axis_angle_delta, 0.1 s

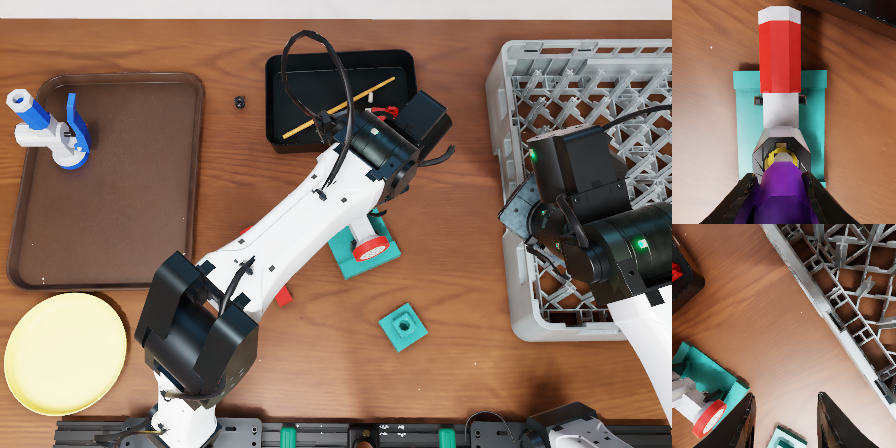R 275 -196 253, 47 -5 -88, -53 -82 -23, 28. L 347 18 159, 31 13 -94, 41 -91 1, 20. Camera 29 38 898, 34 1 -94, 1 -100 0

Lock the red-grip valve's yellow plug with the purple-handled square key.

right position: 0.0 0.0 0.0; rotation: 0.18 0.87 0.46 0.1
left position: -0.2 -0.1 -0.7; rotation: 0.57 0.81 -0.16 0.3; gripper: 0.8
